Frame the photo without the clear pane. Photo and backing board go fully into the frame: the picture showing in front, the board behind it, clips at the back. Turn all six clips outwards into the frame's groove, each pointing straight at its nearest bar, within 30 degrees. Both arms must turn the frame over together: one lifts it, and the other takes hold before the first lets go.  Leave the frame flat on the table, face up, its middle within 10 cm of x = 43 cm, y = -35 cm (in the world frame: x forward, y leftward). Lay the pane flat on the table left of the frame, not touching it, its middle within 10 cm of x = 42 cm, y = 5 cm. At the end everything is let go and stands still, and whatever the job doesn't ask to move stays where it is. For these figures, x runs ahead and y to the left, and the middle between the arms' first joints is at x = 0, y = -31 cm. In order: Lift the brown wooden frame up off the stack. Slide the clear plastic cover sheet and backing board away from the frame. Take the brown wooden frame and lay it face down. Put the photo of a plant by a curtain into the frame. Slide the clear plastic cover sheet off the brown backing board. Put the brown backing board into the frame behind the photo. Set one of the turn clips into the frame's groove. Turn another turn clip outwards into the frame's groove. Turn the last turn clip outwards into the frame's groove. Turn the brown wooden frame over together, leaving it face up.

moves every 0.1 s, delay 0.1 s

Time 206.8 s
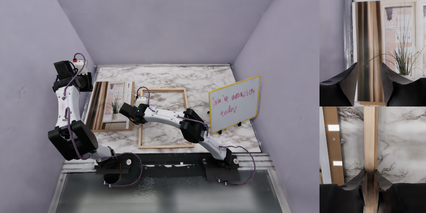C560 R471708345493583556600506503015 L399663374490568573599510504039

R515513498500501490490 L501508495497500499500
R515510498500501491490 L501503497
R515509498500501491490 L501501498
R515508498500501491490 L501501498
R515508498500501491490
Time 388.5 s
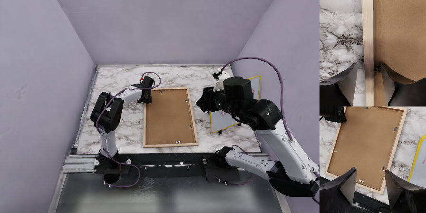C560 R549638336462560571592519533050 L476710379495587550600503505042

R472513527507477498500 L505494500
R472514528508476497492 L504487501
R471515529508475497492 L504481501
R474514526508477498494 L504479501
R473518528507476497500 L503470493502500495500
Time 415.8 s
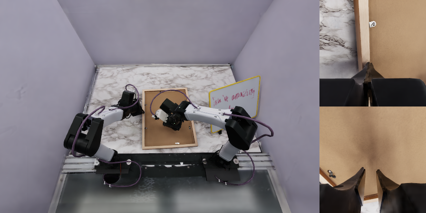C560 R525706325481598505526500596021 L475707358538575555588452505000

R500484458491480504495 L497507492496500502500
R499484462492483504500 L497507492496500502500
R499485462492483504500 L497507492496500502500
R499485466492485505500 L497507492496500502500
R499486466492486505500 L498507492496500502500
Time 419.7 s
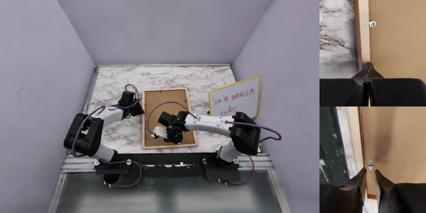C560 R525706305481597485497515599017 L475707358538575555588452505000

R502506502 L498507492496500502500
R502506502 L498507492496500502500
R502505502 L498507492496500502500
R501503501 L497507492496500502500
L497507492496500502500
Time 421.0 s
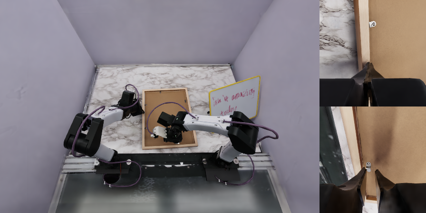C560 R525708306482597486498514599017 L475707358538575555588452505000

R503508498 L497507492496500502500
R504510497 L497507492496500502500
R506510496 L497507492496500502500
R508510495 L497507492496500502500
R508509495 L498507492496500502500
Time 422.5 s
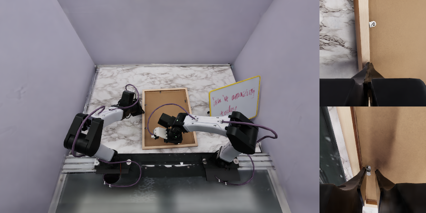C560 R525710306482597486498514599017 L475707358538575555588452505000

L498507492496500502500
L497507492496500502500
L497507492496500502500
L497507492496500502500
L498507492496500502500
L498507492496500502500
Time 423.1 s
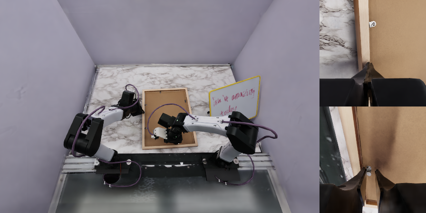C560 R525710305482597485497514599017 L475707358538575555588452505000

R500501500 L497507492496500502500
R500503499 L497507492496500502500
R500505500 L497507492496500502500
R500506500 L498507492496500502500
R500505500 L497507492496500502500
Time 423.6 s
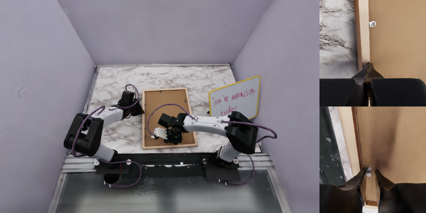C560 R525711305482597485497514599017 L475707358538575555588452505000

R500503500 L497507492496500502500
R500503500 L497507492496500502500
R500503500 L497507492496500502500
R500502500 L497507492496500502500
R500502500 L497507493496500501500
R500502500 L497506494497500501500
R500502500 L498506494497500501500
R500502500 L498506494497500501500
R500502500 L498506494497500501500
L498506494497500501500
L498506494497500501500
L498506494497500501500
L498506494497500501500
L499506494497500501500
L499506494497500501500
R500502499500500499483 L498506494497500501500
R500502497500500499483 L498506494497500501500
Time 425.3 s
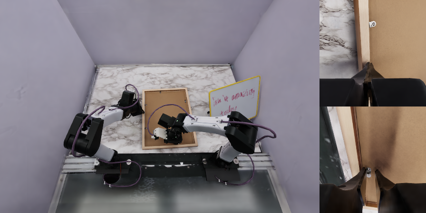C560 R525711305482597485497514599014 L475707358538575555588452505000

R500502497500500499490 L498506494497500501500
R502501495 L498506494497500501500
R502501495 L498506494497500501500
R502501495 L498506494497500501500
R502501496 L498506494497500501500
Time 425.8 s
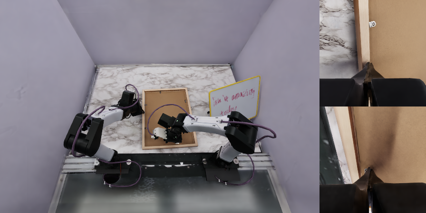C560 R525712306481597487497513599000 L475707358538575555588452505000

R502501497 L498506494497500501500
R502500498 L498506494497500501500
R502500499 L498506494497500501500
R502501499499508495500 L498506494497500501500
R502501500498516492500 L498506494497500501500
R502501501498523489500 L498506494497500501500
R503502501498527487500 L498506494497500501500
R503502500498529487500 L498506494497500501500
R503502500498530487500 L498506494497500501500
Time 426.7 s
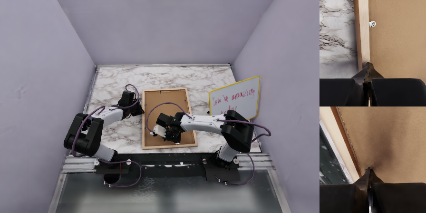C560 R525712306488599488518514597000 L475707358538575555588452505000

R503502500497530487500 L498506494497500501500
R502501500497531487500 L498506494497500501500
R502501500496532488500 L498506494497500501500
R502501499496533489500 L498506494497500501500
R502501499496533490500 L498506494497500501500
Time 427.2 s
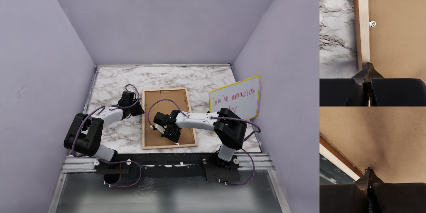C560 R525712307497599489550511586000 L475707358538575555588452505000

R502501499497533491500 L499506493497500501500
R501500498498533492500 L499506494497500501500
R501500498499534493500 L498506494497500501500
R501500498500534494500 L498506494497500501500
R500500498501535495500 L498506494497500501500
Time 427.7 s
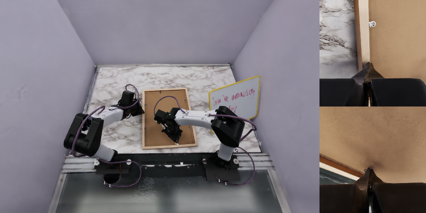C560 R526712308501599489574506567000 L475707358538575555588452505000

R500501497503535496500 L498506494497500501500
R500501497504535497500 L498506494497500501500
R499501497504535498500 L498506494497500501500
R499501497503535499500 L498506494497500501500
R499501497502535499500 L498506494497500501500
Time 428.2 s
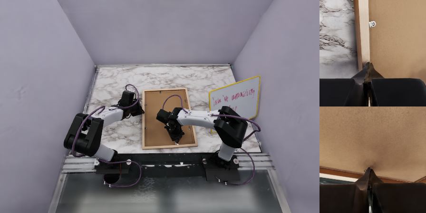C560 R527712308504600494594499533000 L475707358538575554588452505000

R498501497502535500500 L498506494497500501500
R497501497501527500500 L498506494497500501500
R496501497500519501500 L498506494497500501500
R496501497499511501500 L498506494497500501500
R496501496499508502500 L498506494497500501500
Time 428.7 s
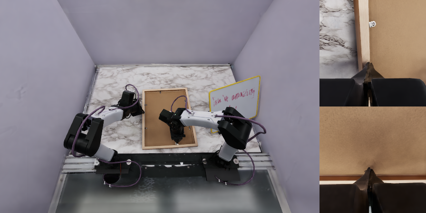C560 R528712308504600496600496509000 L475707358538575554588452505000

R496501497499506502500 L498506494497500501500
R496501496499505502500 L498506494497500501500
R495501496499505502500 L498506494497500501500
R495501497499505502500 L498506494497500501500
R495501497499505502500 L498506494497500501500
R496501497499504502500 L498506494497500501500
R496501497499504502500 L498506494497500501500
R496501497499504502500 L498506494497500501500
R496501497499504502500 L498506494497500501500
R496499496499504502500 L498506494497500501500
R496496496499504502500 L498506494497500501500
R496492497499504502519 L499506494497500501500
R496488497499504502519 L499506494497500501500
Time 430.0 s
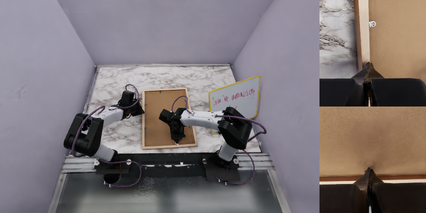C560 R528712308504600496600496507001 L475707358538575554588452505000

R496485497499504502518 L498506494497500501500
R495481497499504502500 L498506494497500501500
R495482497499503502500 L498506494497500501500
R494482498499502503500 L498506494497500501500
R494482498500502503500 L498506494497500501500
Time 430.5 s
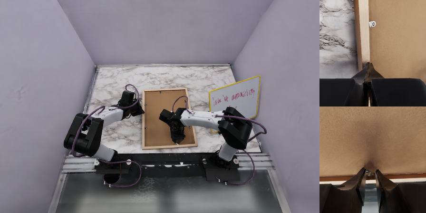C560 R528712308504600496600496505019 L475707357538575554588452505000

R494482498500502503500 L498506494497500501500
R494482498500502503500 L498506494497500501500
R494482499500502503500 L498506494497500501500
R494483499500501503500 L498506494497500501500
R496487501 L498506494497500501500
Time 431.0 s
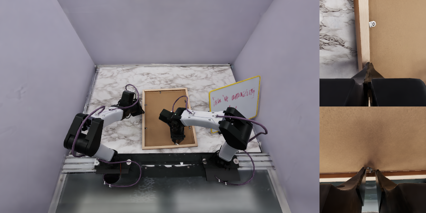C560 R527710307503600494600497504019 L475707357538575554588452505000

R500493504 L498506494497500501500
R503498505 L498506494497500501500
R503501505 L498506494497500501500
R502502505 L498506494497500501500
R501501504 L498506494497500501500
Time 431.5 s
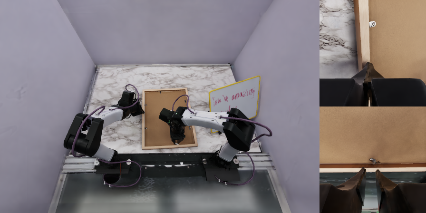C560 R526707306501600493600499504019 L475707357538575554588452505000

R500501504 L498506494497500501500
R500501503 L498506494497500501500
R500501503 L498506494497500501500
R500501503 L498506494497500501500
R499501502 L498506494497500501500
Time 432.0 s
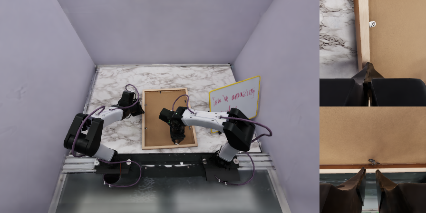C560 R526707306502600494600499504019 L475707357538575554588452505000

L498506494497500501500
L498506494497500501500
L498500494497500501500
L499494494497500501500
L498479494497500501500
L498464495497500501500
L503453505501504501514
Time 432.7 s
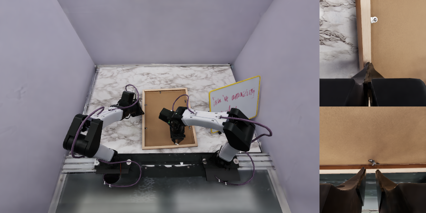C560 R526707307502600495600498504019 L474708354537578550589454507000

L510442519508509499506
L519442538518515497507
L525447549524519494500
L530457551525523493506
L532464552525525493505
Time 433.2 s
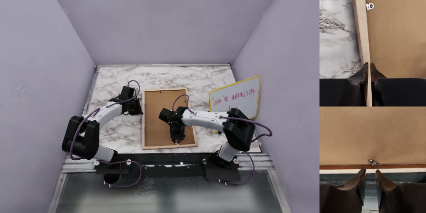C560 R526707307502600495600498504019 L474702353538584540592460496006

L534461556527526492508
L530456553527520491505
L526453549525513490500
L526454550526514490500
L530456554527518490500
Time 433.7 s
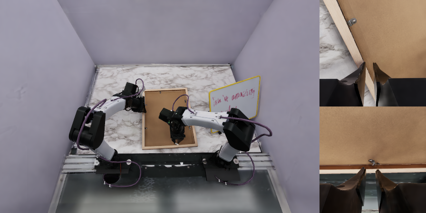C560 R526707307502600495600499504019 L478704357546582535589461475013

L528457553525516490500
L530457554526518490500
L531455555527520489508
L528455552526517489508
L529456552526519489506
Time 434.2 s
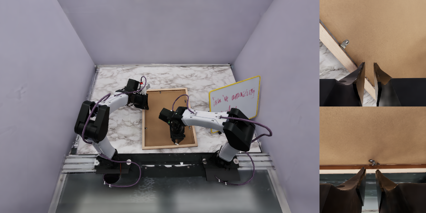C560 R526707307502600495600499504019 L482704363553579531582462457018

L529457551526520490505
L532456556528523490505
L533457556528525490507
L532458553527527491500
L532459551526527491507
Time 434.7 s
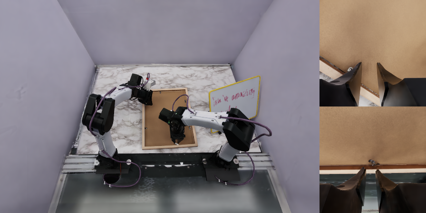C560 R526707307502600495600498504019 L488703373562574526568466435027

L532459549526528491505
L532460546525528491508
L532460545525528491505
L532461544524528491507
L532462542524528490500
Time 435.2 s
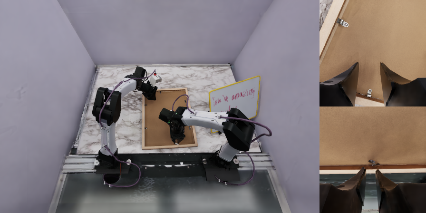C560 R526707307502600495600498504019 L494702384569570516545475414037

L532463541523528490507
L531464538522528491505
L529469534520523491506
L526473528517518491500
L523477521514514491500
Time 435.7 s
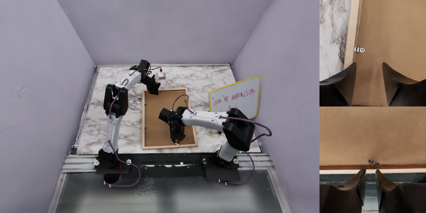C560 R526707307502600495600498504019 L500703395573568503516487402047

L522475520513510490500
L522473521514507489500
L521471521513505489500
L522470523514504489500
L522473524513503489500
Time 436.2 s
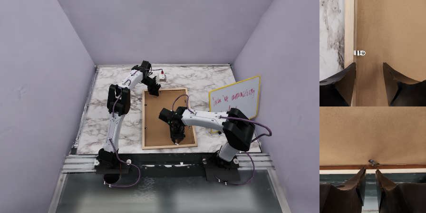C560 R526707307502600495600498504019 L501707395573569498510487401047

L522474524513503489500
L521472526514502489500
L521468527515502489500
L520467527515502489500
L520467527515502489500
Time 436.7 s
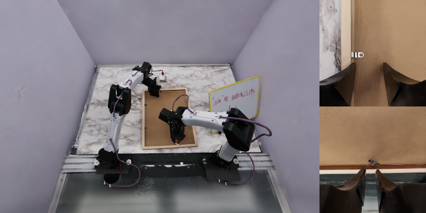C560 R526707307502600495600498504019 L501709394573569496509485402047

L520467527515502489500
L520467527515502489500
L519469526515502490500
L515473524513501492500
L510481519511500494500
L505489511506500496500
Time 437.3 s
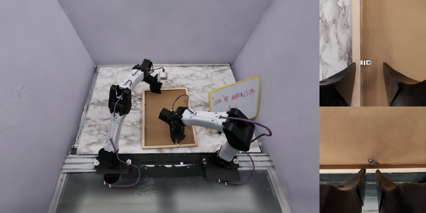C560 R526707307502600495600498504019 L505703399577563501506494400047

L502496504
hold
L498500498
L498500498
L498500497
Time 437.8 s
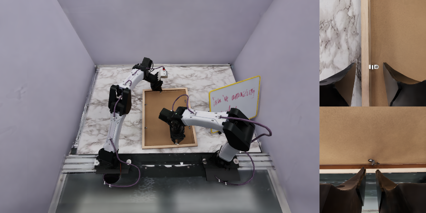C560 R526707307502600495600498504019 L507701402579561504506499400047

L498500497
L498500497
L498501497
L498501498
L498500498
L498499499
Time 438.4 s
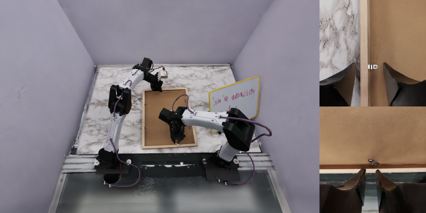C560 R526707307502600495600498504019 L507701401579561503506498400047

L499499499
hold
hold
hold
hold
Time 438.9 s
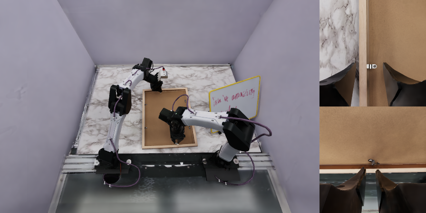C560 R526707307502600495600498504019 L506702401579561503506497400047

L499504503501499501500
L499510505
L499511506
L499513507
L500516507
L500519506
L500518506
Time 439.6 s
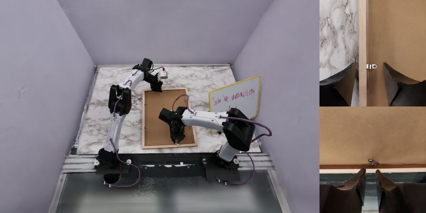C560 R526707307502600495600498504019 L506703401579561503506497400047

L500519506
L500520506
L500523505
L499523504
L499520505
